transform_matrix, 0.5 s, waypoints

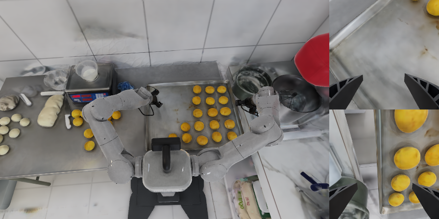R 451 -544 134, 34 14 -93, -1 99 15, 89. L 520 59 109, 41 -30 -86, -70 -71 -9, 81. Camera -164 -6 1200, 49 1 -87, -3 -100 -2
right matrix: -0.941 -0.015 0.337 0.451 0.036 0.989 0.144 -0.544 -0.335 0.148 -0.930 0.134; gripper: 0.089
left matrix: 0.579 -0.703 0.413 0.520 -0.640 -0.705 -0.304 0.059 0.505 -0.088 -0.859 0.109; gripper: 0.081

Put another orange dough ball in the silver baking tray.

right matrix: -0.941 -0.015 0.337 0.451 0.036 0.989 0.144 -0.544 -0.335 0.148 -0.931 0.134
left matrix: 0.702 -0.643 0.308 0.502 -0.618 -0.764 -0.188 0.310 0.355 -0.058 -0.933 0.086; gripper: 0.082
